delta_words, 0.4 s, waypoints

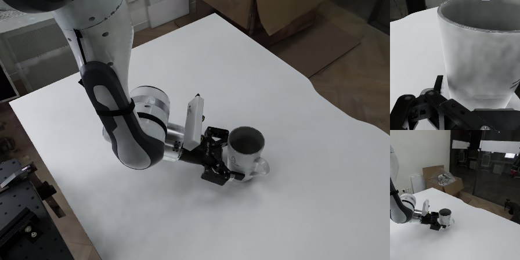R 122 726 500, 94 33 -7, -7 1 -100, 88. Camera 767, 0 77 64, 100 0 0

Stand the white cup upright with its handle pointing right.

R left 67 up 71 away 5 tipaway 2 tipleft 5 open 1
